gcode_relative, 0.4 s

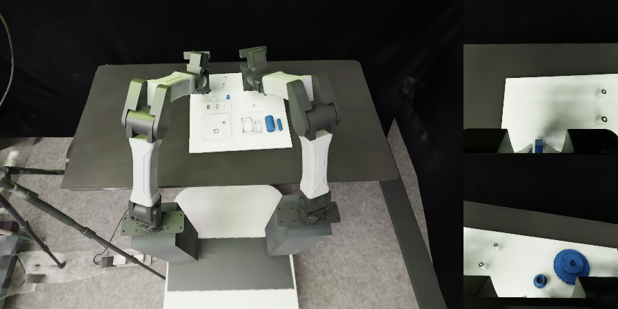R 517 -106 56, 78 12 -62, 15 -99 0, 28. L 523 87 30, 71 -4 -70, -5 -100 0, 16. Camera -192 2 830, 46 -2 -89, -6 -100 -1

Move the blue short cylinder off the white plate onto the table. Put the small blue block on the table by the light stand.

T1 G91 G1 X21.6 Y5.2 Z-14.8 A0.0 B-0.2 C0.1 S28.2
T2 G91 G1 X0.0 Y0.0 Z0.0 A0.1 B0.1 C0.0 S0.0
